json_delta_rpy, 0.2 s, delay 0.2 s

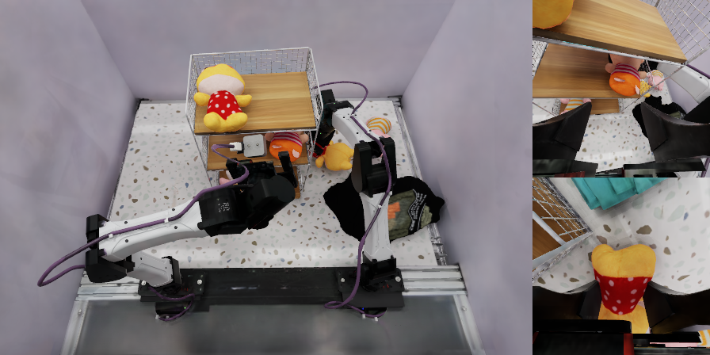R 482 -186 41, 20 27 -94, 85 -52 4, 62. L 224 0 352, 96 -12 -25, -5 -95 29, 88. Camera -150 6 980, 47 0 -88, -1 -100 -1

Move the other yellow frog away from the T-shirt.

{"right": {"position": {"x": -13.7, "y": -14.8, "z": 12.1}, "rotation": {"roll": -0.3, "pitch": 1.4, "yaw": -0.8}, "grip": 0.25}, "left": {"position": {"x": 0.7, "y": 12.5, "z": 11.4}, "rotation": {"roll": -0.7, "pitch": 0.2, "yaw": -1.6}, "grip": 1.00}}
